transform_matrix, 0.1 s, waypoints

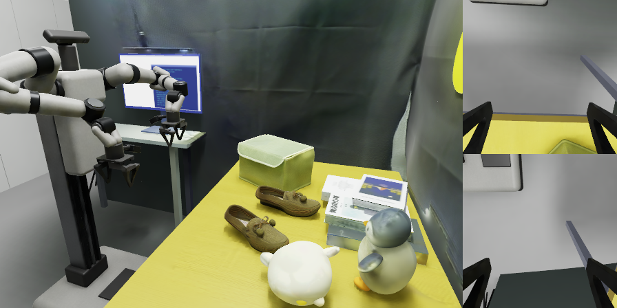R 350 -178 143, 1 0 -100, 100 -1 1, 89. L 352 190 180, -1 1 -100, -3 100 1, 89. Base. Camera 1007 -885 567, -32 88 -34, 94 34 0
right matrix: 0.007 1.000 0.012 0.350 1.000 -0.007 -0.001 -0.178 -0.001 0.012 -1.000 0.143; gripper: 0.089
left matrix: -0.999 -0.032 -0.010 0.352 -0.032 0.999 0.012 0.190 0.009 0.012 -1.000 0.180; gripper: 0.089
base: 0.000 0.000 0.000

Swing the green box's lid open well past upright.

left matrix: -0.999 -0.033 -0.010 0.352 -0.033 0.999 0.012 0.190 0.009 0.013 -1.000 0.179
base: 0.005 0.000 0.000
